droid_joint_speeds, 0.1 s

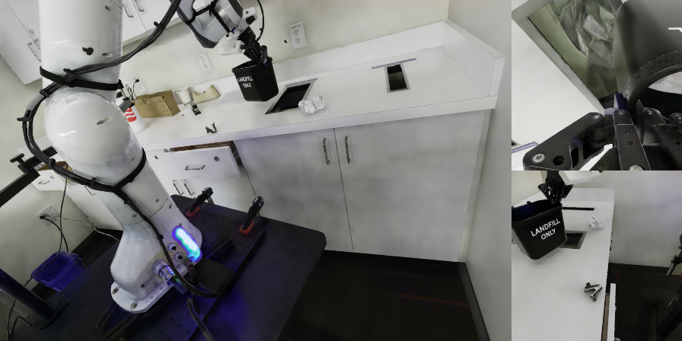R joints -16 32 31 -94 -43 141 55, 763 120 183, 42 -11 -90, 30 95 3, 8. Camera -161 -500 374, 62 59 -51, 52 -80 -30

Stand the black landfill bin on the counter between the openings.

[-0.06, 0.01, 0.01, 0.00, 0.02, 0.03, -0.09, 1.00]
